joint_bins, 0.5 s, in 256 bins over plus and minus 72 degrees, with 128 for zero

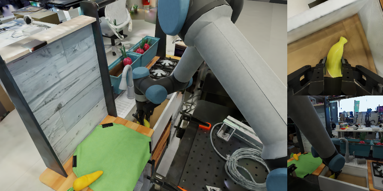R joints -212 -26 93 -151 -91 168, 584 -212 -66, -10 4 -99, 34 94 0, 26. Camera 259 379 663, 38 -67 -63, -87 -49 0

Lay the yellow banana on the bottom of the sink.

128 128 128 128 128 128 142
